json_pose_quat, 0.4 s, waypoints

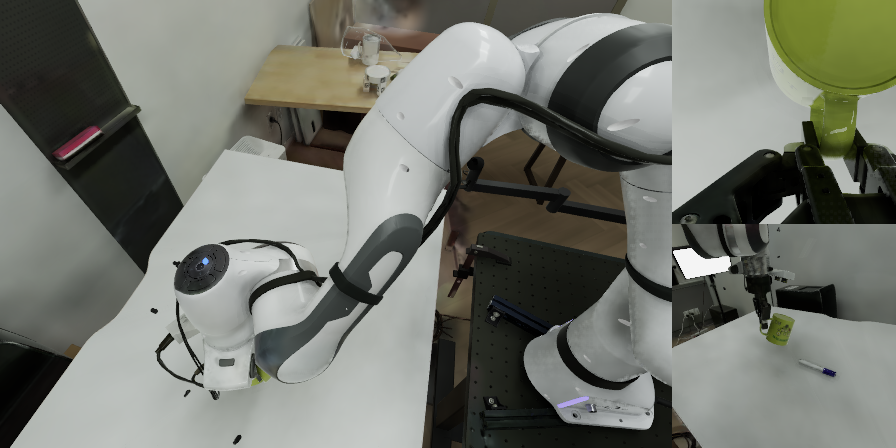R 564 167 134, -6 4 -100, -45 -89 -1, 18. Camera 373 317 830, 17 -60 -78, -96 -27 0
{"arm": {"position": [0.564, 0.167, 0.134], "rotation": [0.011, -0.973, 0.230, 0.032], "gripper": 0.018}}

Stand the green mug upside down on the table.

{"arm": {"position": [0.592, 0.234, 0.098], "rotation": [0.000, -0.989, 0.071, -0.129], "gripper": 0.000}}
